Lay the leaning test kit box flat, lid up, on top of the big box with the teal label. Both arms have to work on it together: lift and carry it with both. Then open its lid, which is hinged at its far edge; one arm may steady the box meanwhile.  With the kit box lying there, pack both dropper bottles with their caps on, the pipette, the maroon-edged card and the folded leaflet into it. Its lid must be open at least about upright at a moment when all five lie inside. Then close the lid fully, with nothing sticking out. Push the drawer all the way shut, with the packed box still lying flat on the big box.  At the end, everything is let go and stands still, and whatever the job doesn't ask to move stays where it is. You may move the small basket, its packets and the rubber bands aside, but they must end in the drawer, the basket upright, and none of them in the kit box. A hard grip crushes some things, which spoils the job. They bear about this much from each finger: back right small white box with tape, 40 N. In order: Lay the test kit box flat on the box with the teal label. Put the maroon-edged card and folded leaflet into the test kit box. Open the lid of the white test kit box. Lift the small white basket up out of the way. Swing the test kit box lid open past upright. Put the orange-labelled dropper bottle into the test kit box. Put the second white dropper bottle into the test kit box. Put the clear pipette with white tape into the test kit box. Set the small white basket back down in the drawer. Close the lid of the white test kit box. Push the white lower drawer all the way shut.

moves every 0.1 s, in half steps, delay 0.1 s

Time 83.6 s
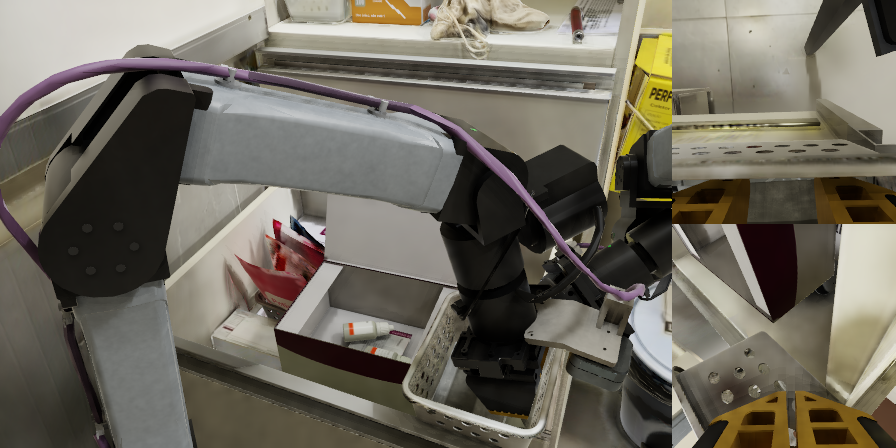C533 R544616370416551485553574459000 L541613343527596489453503412029

R497504492 L490562497497496510500
R497504492 L487552496497496510500
R497504492 L489544495497496510500
R497504492 L487544496495496511500
R497504492 L487542496495496511500
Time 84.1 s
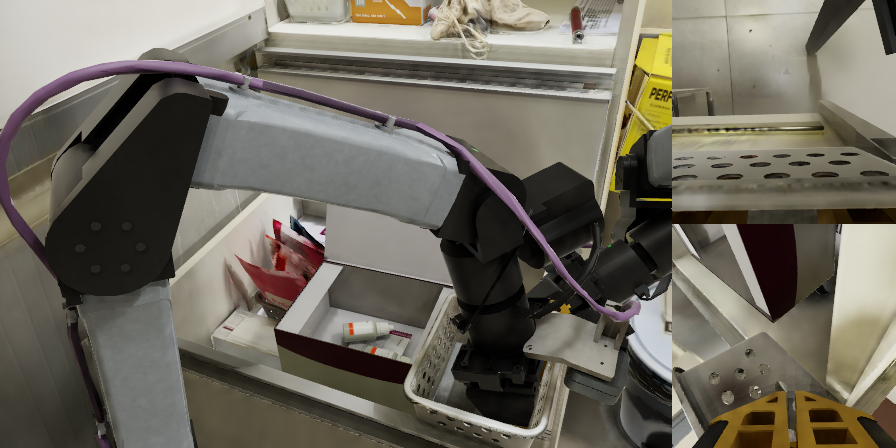C533 R544616370416551485553574459000 L541616343528595489453504412029

R497504492 L485542494496496513500
R497504492 L487536494495496511495
R497504492 L489530495497496508495
R497504492 L489528495497498508494
R497504492 L489524495497498508494
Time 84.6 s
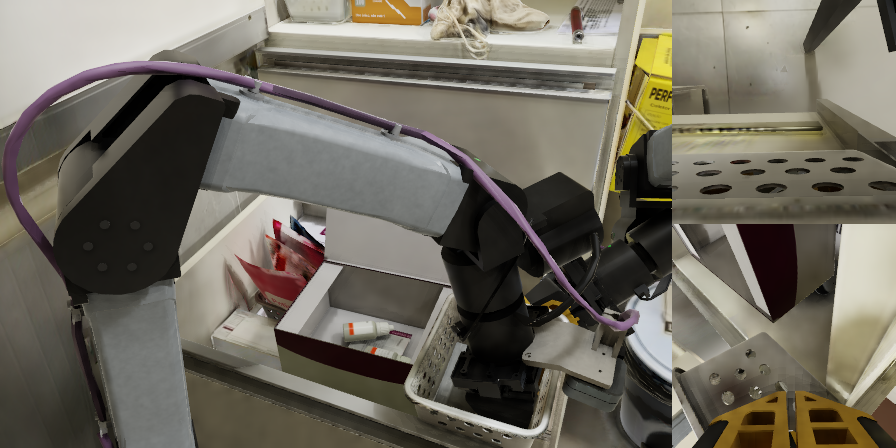C533 R544616370416551485553574459000 L540619343526596489454502411024

R497504492 L494514497499498504494
R497504492 L496510499501500504495
R497504492 L496510499
R497504492 L496508499
R497504492 L494496501
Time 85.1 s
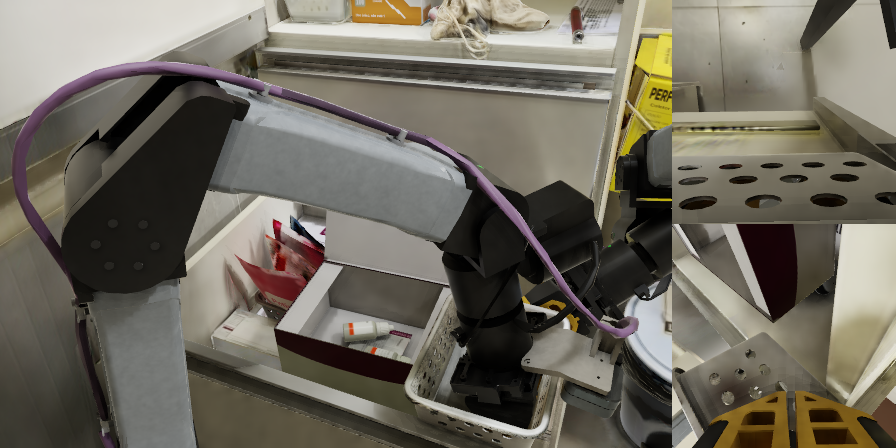C533 R544616370416551485553574459000 L540620343525596488455501411019

R497504492 L494486501500500502507
R497504492 L490462503
R497504492 L489440506
R497504492 L485410508
R497504492 L485384510
R497504492 L481366511
R497504492 L473360512
R497504492 L471386508
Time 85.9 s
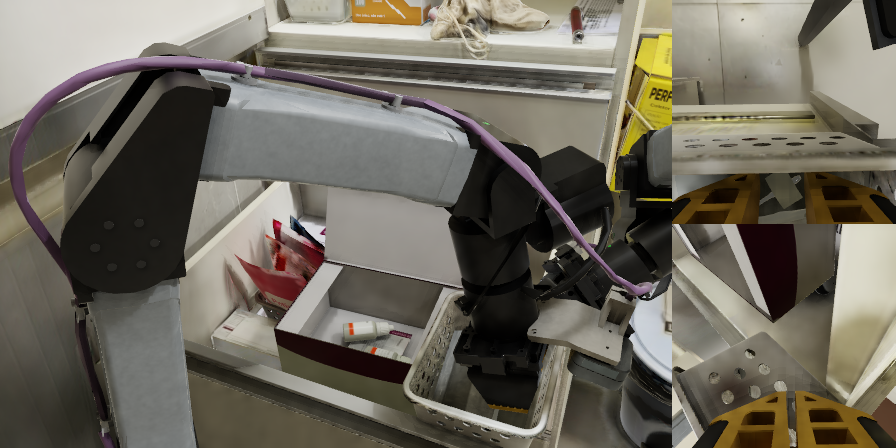C533 R544616370416551485553574459000 L540611344522597488455499410019

R497504492 L472416504
R497504492 L473442498
R497504492 L480450501
R497504492 L486448502501504494500
R497504492 L488448504503504492500
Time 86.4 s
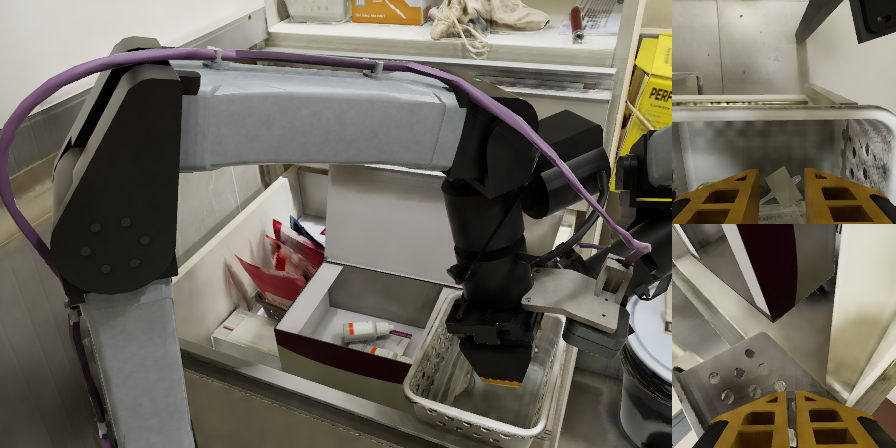C533 R544616370416551485553574459000 L538604344520597488456498410019

R497504492 L492452503503504492500
R497504492 L494466501501502492500
R497504492 L498484498
R497504492
R497504492 L504504497
